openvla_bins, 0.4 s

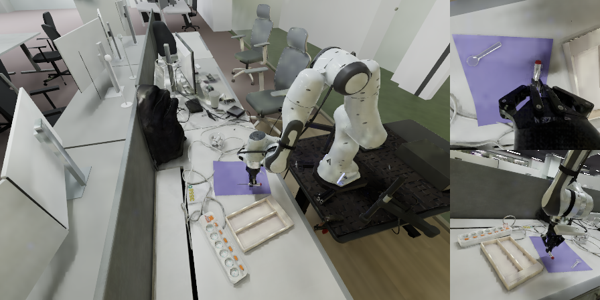R 147 187 1102, 2 74 68, 3 68 -74, 13. Camera 931, -1 -73 -68

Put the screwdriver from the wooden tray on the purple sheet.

127 132 136 127 127 128 1
